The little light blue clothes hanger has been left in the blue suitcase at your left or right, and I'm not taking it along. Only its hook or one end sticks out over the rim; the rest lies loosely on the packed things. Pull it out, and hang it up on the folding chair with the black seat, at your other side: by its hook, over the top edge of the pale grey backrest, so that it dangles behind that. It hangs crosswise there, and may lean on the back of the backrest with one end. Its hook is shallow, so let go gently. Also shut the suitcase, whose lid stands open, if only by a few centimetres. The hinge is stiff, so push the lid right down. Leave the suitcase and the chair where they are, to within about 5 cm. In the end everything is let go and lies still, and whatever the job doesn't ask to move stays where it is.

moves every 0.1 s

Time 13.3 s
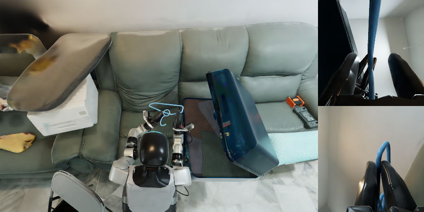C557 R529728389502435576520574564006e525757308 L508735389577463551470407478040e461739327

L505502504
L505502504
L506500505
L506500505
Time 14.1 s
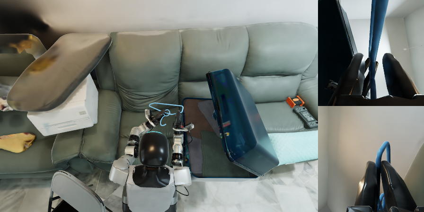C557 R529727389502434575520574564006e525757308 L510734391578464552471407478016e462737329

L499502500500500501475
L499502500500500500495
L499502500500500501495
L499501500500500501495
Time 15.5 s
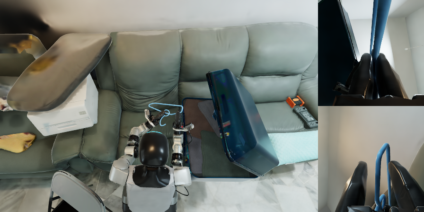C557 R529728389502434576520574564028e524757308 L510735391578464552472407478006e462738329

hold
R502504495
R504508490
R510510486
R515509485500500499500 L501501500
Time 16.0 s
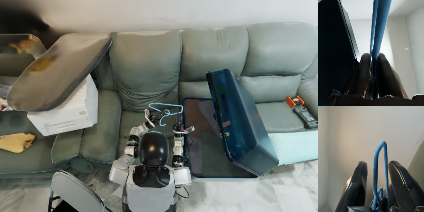C557 R530731386501435576520574563028e525757305 L510735391578464552472407478006e462738329

R519505485499502497500 L498505499501500503495
R520502485498504495500 L495509497502500505495
R521494488496507492500 L489515494504500510495
R523488490494509490500 L485519492506501513495
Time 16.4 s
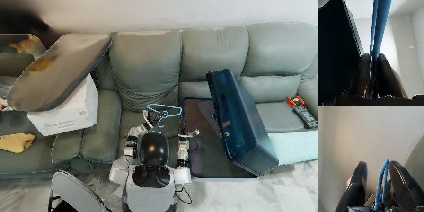C557 R537731381500438578529575559028e530758300 L507739390580469551479405476006e459739328

R520479492491512485500 L479526487508503518495
R517474493489514482500 L475531484508504521495
R517468492488515479500 L470535479508505525495
R520466491486516478500 L467536476508506527495
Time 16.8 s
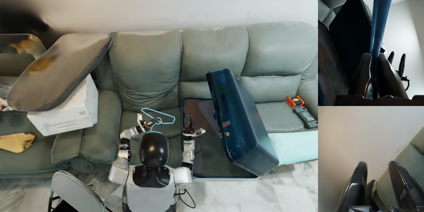C557 R542723380500447585549574546028e534758296 L498749386587485547500405469006e452741325

R526465488484516478471 L464535472508507528495
R531466485484516479471 L463534470507507528495
R539468482482516481485 L461532468505507528495
R544470480481515483500 L459530467503508528495
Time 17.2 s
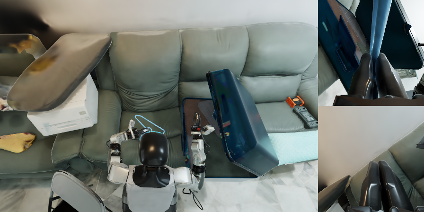C557 R553710375504467594578560517000e551751294 L482764374591517538533415460006e439743316

R551472478481515484500 L457528465501508528495
R556474476480514486500 L456528464500508528495
R562477474480514488500 L454526464499508527495
R565478473481514489500 L452524464498508527495
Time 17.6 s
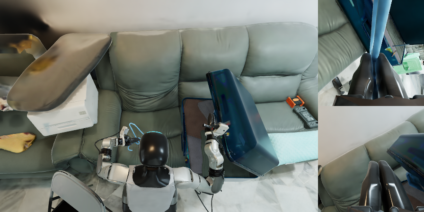C557 R571702368514492599590543491000e567735289 L465774361583548528556430456006e428739307

R568481471481513491500 L450522464497507527495
R569483470481513492500 L449521463496507527495
R568488469481512495500 L448520464495506527495
R568493469481512496500 L446519464495506528495
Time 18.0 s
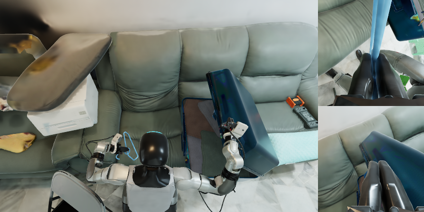C557 R592699359526516595591528470000e572719286 L448782347565574517571448453006e420733300

R569502469480512497500e504464507 L444517465494506528495
R568509470479512498500 L442515466493506528495
R564516471480512500500 L441513467492505528495
R559517473482512501500 L439512466491504528495
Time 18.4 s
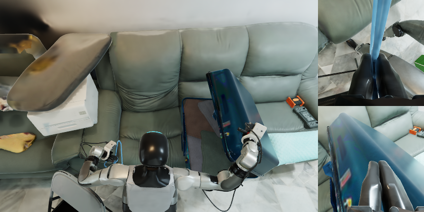C557 R614705350537541583588514454000e572706289 L430788334539592504581468450006e415726295

R549512478488510501500 L436510467490504528495
R541509483491508500500 L434508468489503528495
R530507486494506501500 L435505470488502527495
R523508488494505501500 L437503471487501526495
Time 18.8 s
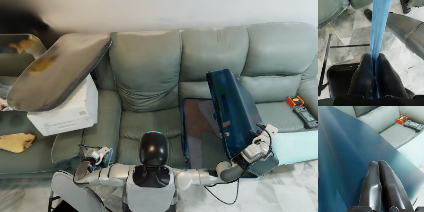C557 R626708346542551575584509447000e571700296 L411791324511599490584486448006e413721294

R514506491497504501500 L444501475488500522495
R508505493498502500500 L449499479490499520495
R503503496 L458497483492499516495
R501501499 L465496487494499513495
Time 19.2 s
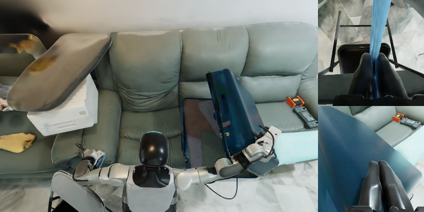C557 R628710343544553573583508444000e570698299 L399792318493598480585495448006e413720296

L475495491496499509495
L482495494498498506495
L486495496499498504495
L487495497500498504495
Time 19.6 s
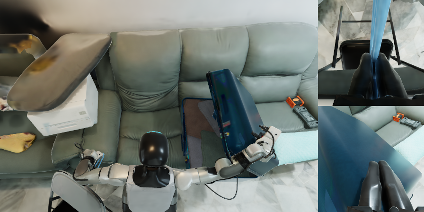C557 R628710343544553573583508445000e570698299 L396792317490597478585496448006e413720297

L488495497500499504495
L488495497500499504495
L490496499500499503495
L494497499
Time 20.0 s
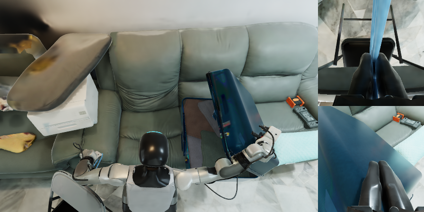C557 R628710344544553573583508445000e570698299 L394791317488597477586498448006e413720296

L496499498
hold
hold
hold
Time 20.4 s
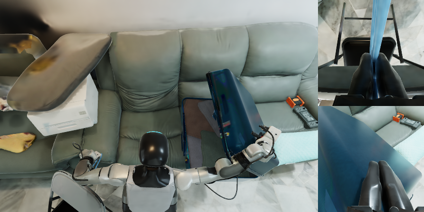C557 R628710344544553573583508445000e570698299 L393791316488597477586499448006e412719296

hold
L497502494
L494504489499500501495
L491507484
L490509484
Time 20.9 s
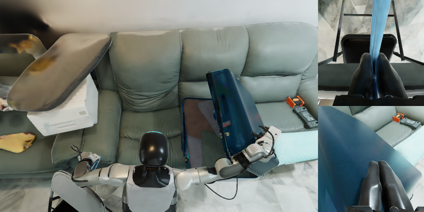C557 R628710344544553573583508445000e570698299 L391792312487596476586499449006e412719294

L494507488
L495507491499500500495
L496508491
L495508489
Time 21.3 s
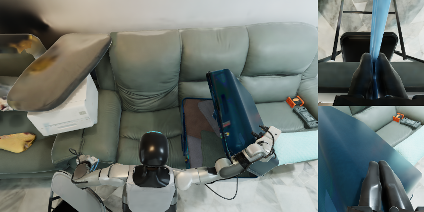C557 R628710344544553573583508445000e570698299 L388794309486596476586499449006e413720293

L497507490498500501495
L497507491
L498508492
L498508493498500500495
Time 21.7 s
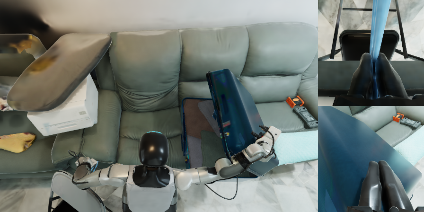C557 R628710344544553573583508445000e570698299 L387796306485596474586500449006e413722293

L498508493
L499506493498500501495
L500504495
L501503497
